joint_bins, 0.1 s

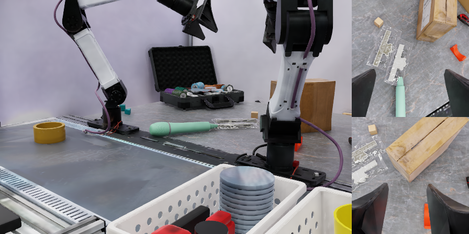R joints 37 56 63 -37 19 11, 265 -169 279, 85 23 -48, 26 -97 -1, 48. L joints -46 62 75 -40 -10 -23, 238 89 325, 73 -50 -46, -42 -86 28, 86. Camera -809 -694 339, 73 64 -23, 66 -75 0

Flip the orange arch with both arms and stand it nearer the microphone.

124 126 122 124 123 128 139 128 128 128 128 128 128 255
